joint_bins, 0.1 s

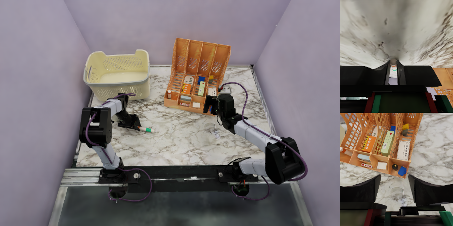R joints 20 73 37 6 14 14, 355 -202 122, 87 6 -49, 2 -100 -9, 85. L joints -2 102 57 -47 12 -78, 273 229 11, -4 -20 -98, 97 -24 1, 19. Camera -173 45 944, 50 -1 -86, -1 -100 0

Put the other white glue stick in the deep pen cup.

128 128 128 128 128 128 255 126 123 133 120 127 127 39
